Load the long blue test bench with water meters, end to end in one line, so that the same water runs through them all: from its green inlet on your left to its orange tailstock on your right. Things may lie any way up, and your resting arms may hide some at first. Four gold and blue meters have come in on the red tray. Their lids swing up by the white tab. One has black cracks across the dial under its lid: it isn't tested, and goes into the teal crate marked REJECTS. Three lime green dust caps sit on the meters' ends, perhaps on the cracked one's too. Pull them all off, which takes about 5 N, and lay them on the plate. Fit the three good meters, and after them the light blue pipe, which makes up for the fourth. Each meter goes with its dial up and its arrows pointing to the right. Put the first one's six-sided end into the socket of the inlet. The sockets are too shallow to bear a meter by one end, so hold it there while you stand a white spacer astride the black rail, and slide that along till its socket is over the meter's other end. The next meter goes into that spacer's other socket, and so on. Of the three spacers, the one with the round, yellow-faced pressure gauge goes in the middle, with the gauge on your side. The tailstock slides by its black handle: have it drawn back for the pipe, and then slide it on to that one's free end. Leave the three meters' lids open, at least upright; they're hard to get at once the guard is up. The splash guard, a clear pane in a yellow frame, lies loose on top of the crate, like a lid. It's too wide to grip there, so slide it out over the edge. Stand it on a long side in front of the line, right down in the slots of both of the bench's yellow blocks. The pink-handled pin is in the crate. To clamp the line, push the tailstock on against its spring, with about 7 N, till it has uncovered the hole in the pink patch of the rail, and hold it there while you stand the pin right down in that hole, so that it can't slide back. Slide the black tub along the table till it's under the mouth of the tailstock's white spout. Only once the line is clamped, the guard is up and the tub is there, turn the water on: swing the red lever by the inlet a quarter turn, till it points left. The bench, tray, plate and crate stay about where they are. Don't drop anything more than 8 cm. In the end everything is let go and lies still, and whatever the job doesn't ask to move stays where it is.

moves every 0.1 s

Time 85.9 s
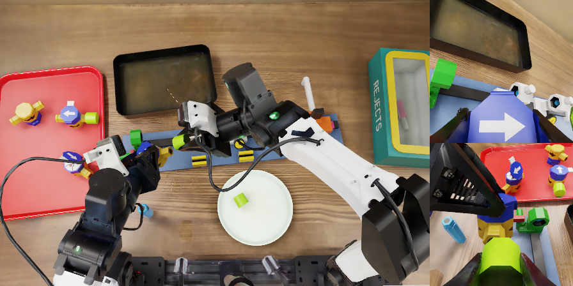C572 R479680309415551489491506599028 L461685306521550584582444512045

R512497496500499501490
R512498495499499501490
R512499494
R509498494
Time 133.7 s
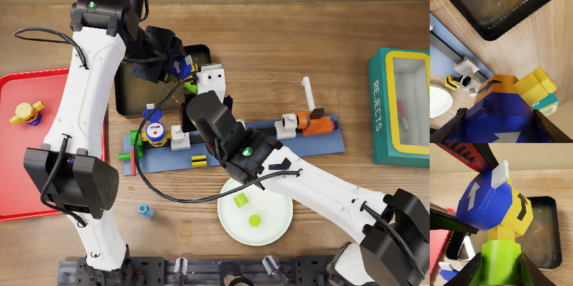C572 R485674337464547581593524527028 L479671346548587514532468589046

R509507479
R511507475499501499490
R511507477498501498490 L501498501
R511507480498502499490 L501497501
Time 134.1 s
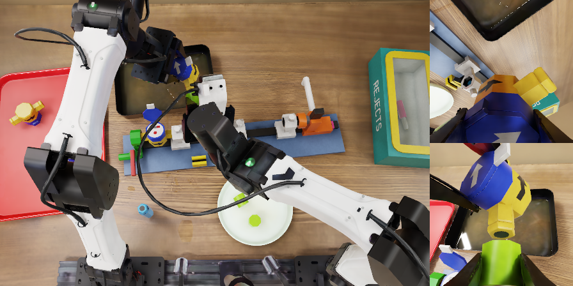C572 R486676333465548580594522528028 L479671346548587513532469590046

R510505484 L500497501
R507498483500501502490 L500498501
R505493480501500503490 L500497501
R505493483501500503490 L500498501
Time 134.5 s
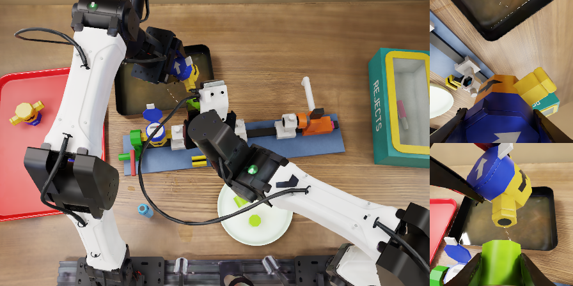C572 R486674329464547580593522529028 L479671346548587513532469590046

R506497487 L501498501
R507503492 L501498501
R506505492 L500498501
R506505492 L500498501
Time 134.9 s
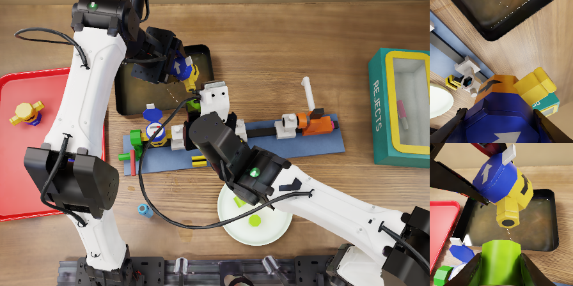C572 R486673328464547581593523529028 L479671346548587513532469590046

R506505492 L500498501
R504503494 L501498501
R503500496 L500498501
R501500498 L500498501
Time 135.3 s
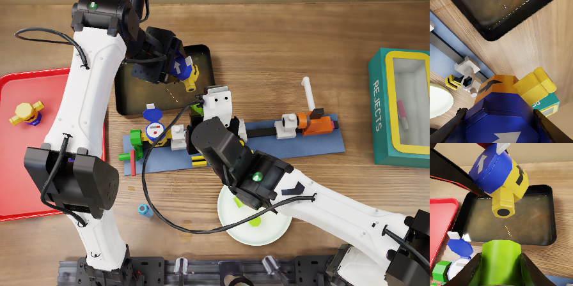C572 R488674326464547581593523528028 L479671346548587513532469590046

L500498501
hold
hold
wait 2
R508505495500496499490 L485499498503500503490
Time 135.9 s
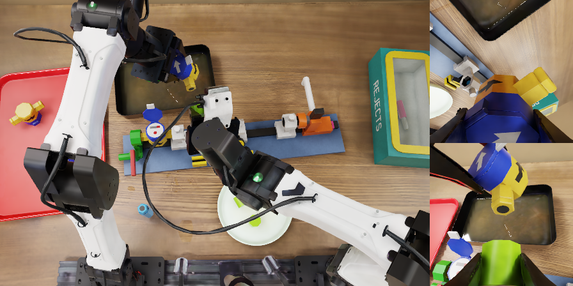C572 R488675326464547581593524528028 L479670347548587514532468589046

R515511491500492497490 L470498497506499505490
R519513488500488496490 L458497495508499508490
R514509492501488496490 L458495492508499509490
R512511489501486495490 L458492489509500510490
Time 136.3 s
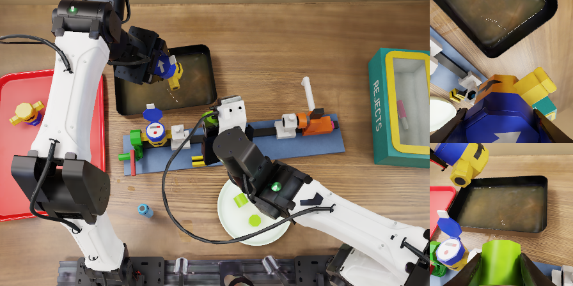C572 R495679322460548578591521535028 L470670347543588520532464588046

R512515485500485494490 L457493486508502510490
R515519481500484493490 L451496485508502511490
R510514485500486495490 L459497487507502510490
R511515485499486495490 L460499486505502511490
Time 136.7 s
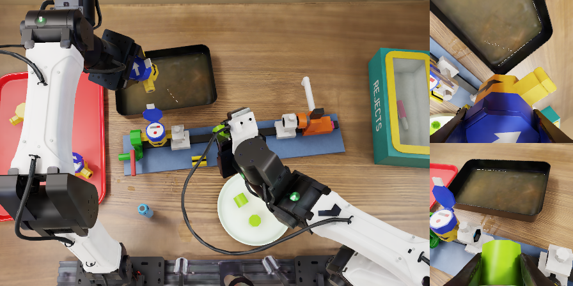C572 R501684316454552572588516545028 L457669345537589526535460585046

R513518483499485494490 L459500485504503512490
R517521479498483493490 L452502484504502513490
R512518482499485493490 L459502484503502511490
R511517482499485494490 L460503483502502511490
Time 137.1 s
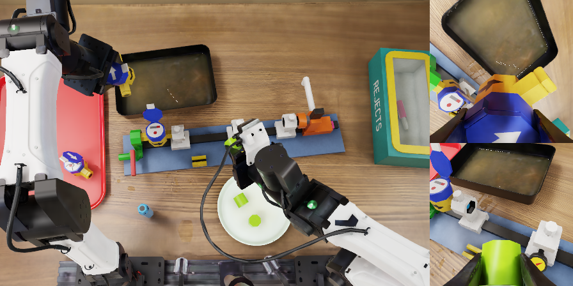C572 R507690311449555566583511554028 L445670343529591529539461583046

R512518481499484494490 L459505483501502512490
R516521479498483493490 L454507482500502513490
R510516482499485495490 L461506483499502511490
R509515482499484495490 L463510482496502510490
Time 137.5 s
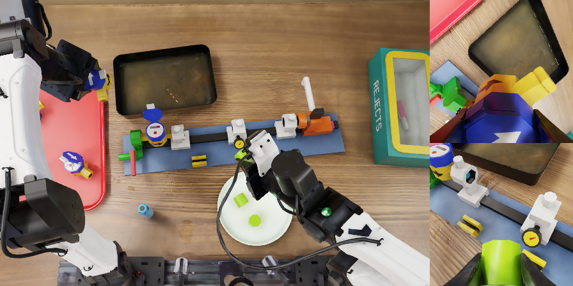C572 R513696305446560559577507563028 L432671341522593530542464583046

R512517480499483495490 L464516480493502510490
R515520478499483494490 L460523479490502509490
R510516480500484496490 L466524481490502508490
R509515480500483496490 L463525484490502508490
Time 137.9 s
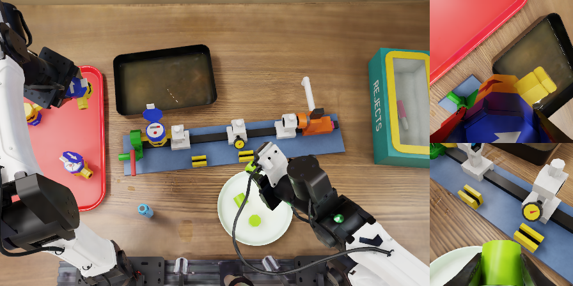C572 R519701300443563553570504571028 L422675338515595526545470584046

R512516479499483496490 L460522487491502509490
R514519477499482495490 L454521487491502509490
R509514480500484497490 L461515490493502509490
R507513482500484498490 L463516490492503508490
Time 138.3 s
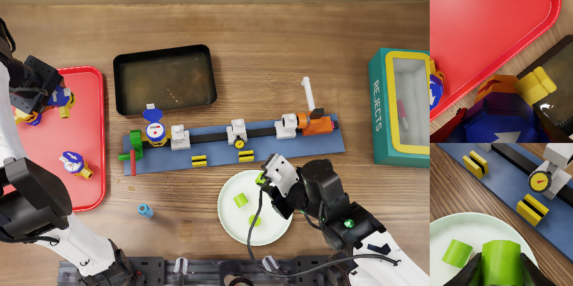C572 R525707295442567545562501578028 L410681335510598519547479586046

R507515482500484498490 L463519488490503507490
R509519481499484497490 L459526486488503506490
R505514483499486498490 L466523486490502505490
R501513488500488500490 L468523488491503506490
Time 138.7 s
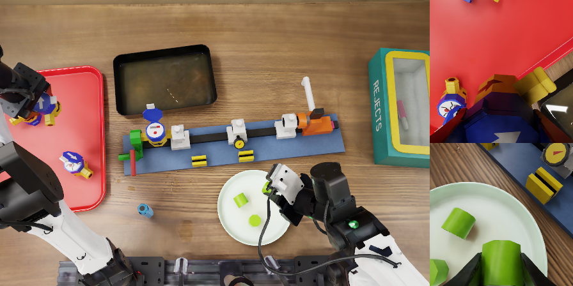C572 R529713290441571539554499584028 L400688334507599510549488586046

R499515492500491501490 L468524490492503507490
R499519493499492501490 L464529490491503507490
R499517492498494501490 L468525491492502506490
R498516492498495501490 L473528487492502506490
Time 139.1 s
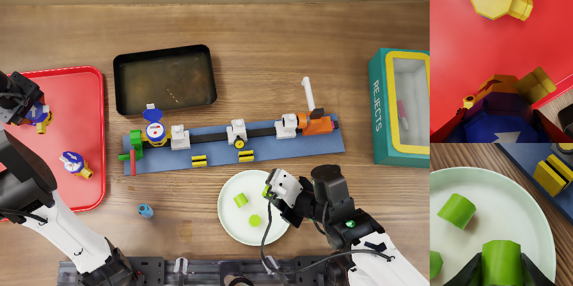C572 R529718289440571537551498586028 L392696332504600503551495586046

R497516493499496501490 L476531486493503507490
R497517494498496501490 L478539480492503506490
R499516492497497500490 L485539475489502503490
R498510493497497500490 L490539476490502502490
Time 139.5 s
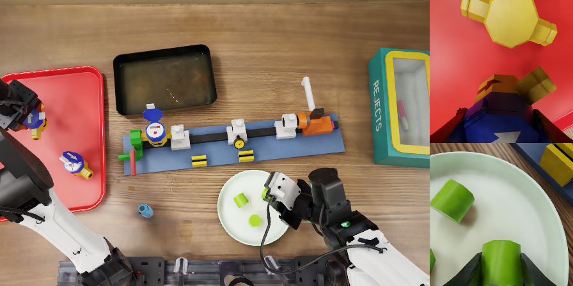C572 R529723289440571537550498587028 L386705331499600502553499585046

R498504495498497501490 L492535481492501502490
R497502497499497501490 L494532482493501502490
R497501497499497501490 L495529482493500501490
R498501497499497501490 L496526482493500501490
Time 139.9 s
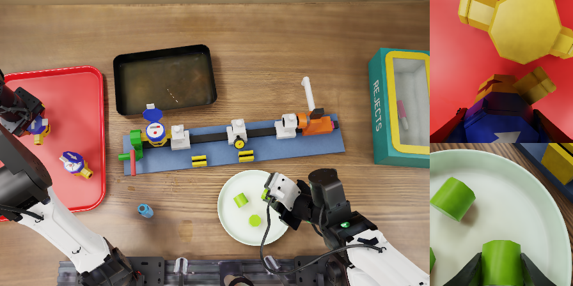C572 R529723289440571536550498587028 L385712331498600501554500584046

R498502496498497501490 L496522483493500501490
R497501497 L499518486494501501490
R498500498 L501516488495501501490
R498499499 L504515490496501500490
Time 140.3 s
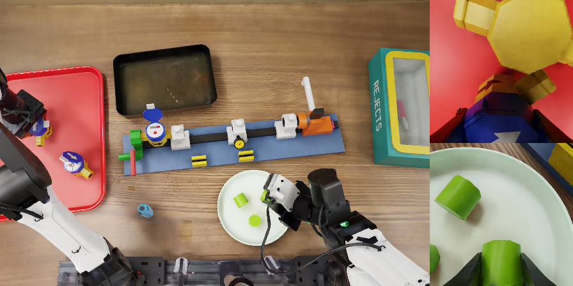C572 R529723288438571534548499588028 L385715331497600502554500584046

R499498500 L506514491497502500490
L507514493497502500490
L507511492497502500490
L506509491497501499490
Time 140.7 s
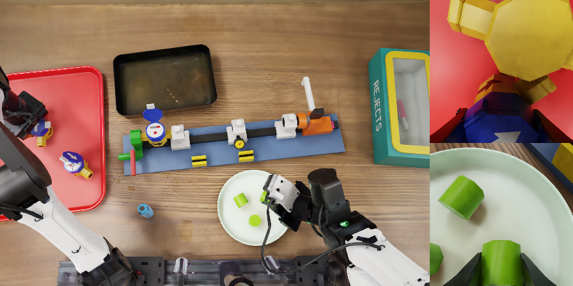C572 R528723287438571533547500588028 L384717331496600502554500584046

L506508490496501499490
L506507491496501499490
L505507491496501499490
L505507491496501499490
L505506492497501500490
